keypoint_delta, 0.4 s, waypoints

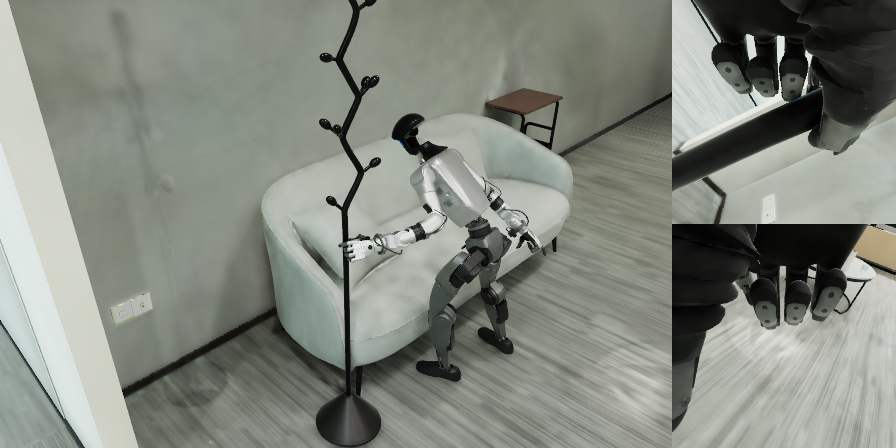R 784 1341 2081, -13 99 11, -86 -17 48, 91, tips -27 -51 133, -35 -166 122, -3 -86 83, 11 -90 81, 23 -97 75. L -10 1059 1729, -80 1 60, -60 -1 -80, 10, tips 6 87 131, 7 111 133, 8 90 84, 21 93 81, 32 98 73. Camera 1915, -1 49 87, 100 3 0

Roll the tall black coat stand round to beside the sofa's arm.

R500500500 L475513479517500524508499507t500499500i500501500m500500500
